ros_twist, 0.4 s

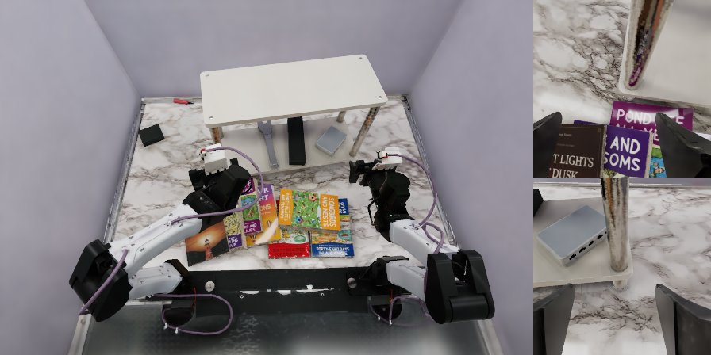R 345 -282 146, 99 7 -12, 7 -100 0, 78. L 295 188 166, 87 26 -41, 29 -96 1, 86. Camera -146 52 945, 49 -2 -87, -3 -100 0

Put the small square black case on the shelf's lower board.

right_twist: {linear: {x: 0.000, y: 0.000, z: 0.000}, angular: {x: 0.00, y: 0.00, z: 0.00}}
right_gripper: {position: 0.077}
left_twist: {linear: {x: 0.002, y: 0.114, z: -0.020}, angular: {x: -0.04, y: 0.09, z: 0.19}}
left_gripper: {position: 0.087}
